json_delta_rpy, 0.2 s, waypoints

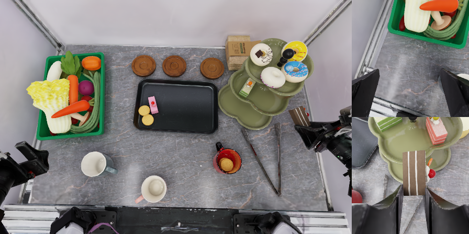R 315 -390 206, 85 37 -37, 40 -92 -1, 29. L 195 420 222, 73 28 -62, 35 -94 0, 92. Camera 150 2 766, 31 0 -95, 2 -100 0

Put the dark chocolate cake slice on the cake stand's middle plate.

{"right": {"position": {"x": 2.1, "y": 0.9, "z": -0.2}, "rotation": {"roll": 0.0, "pitch": 0.2, "yaw": -0.3}, "grip": 0.20}, "left": {"position": {"x": 0.1, "y": -0.1, "z": 0.0}}}
